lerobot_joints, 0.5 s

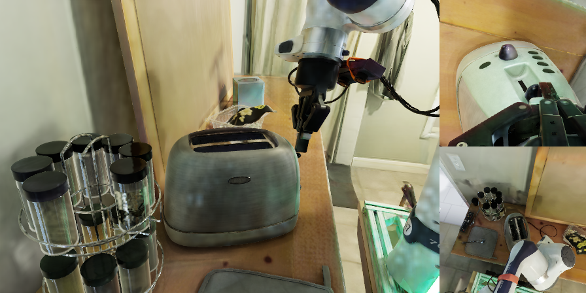R joints -17 -46 -8 -165 18 113 -50, 277 -25 159, 6 40 -92, -40 85 34, 0. Camera 269 532 422, 27 -85 -44, -95 -30 -1
{"j1.pos": -16.6, "j2.pos": -46.3, "j3.pos": -7.5, "j4.pos": -165.4, "j5.pos": 18.3, "j6.pos": 112.6, "j7.pos": -50.5, "grip.pos": 0}

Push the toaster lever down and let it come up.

{"j1.pos": -15.5, "j2.pos": -42.3, "j3.pos": -8.8, "j4.pos": -167.5, "j5.pos": 18.7, "j6.pos": 117.5, "j7.pos": -53.9, "grip.pos": 0}
